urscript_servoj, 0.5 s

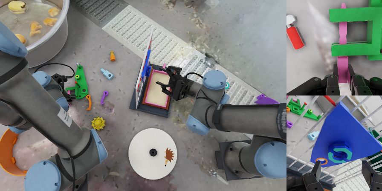R joints -32 -101 -137 -143 -82 133, 409 -48 226, 61 71 -35, 67 -23 71, 66. L joints -58 -125 -143 -2 90 29, 374 458 15, 0 -1 -100, 4 -100 1, 16. Camera 43 84 973, 34 -6 -94, -8 -100 3
servoj([-0.5598, -1.7565, -2.3928, -2.4984, -1.4353, 2.3246]) # right
rq_move(62) # right
servoj([-1.0062, -2.1857, -2.4887, -0.0373, 1.5673, 0.5068]) # left
rq_move(208) # left

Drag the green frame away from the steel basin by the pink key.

servoj([-0.9978, -2.1856, -2.5036, -0.0209, 1.5679, 0.5146]) # left
rq_move(255) # left
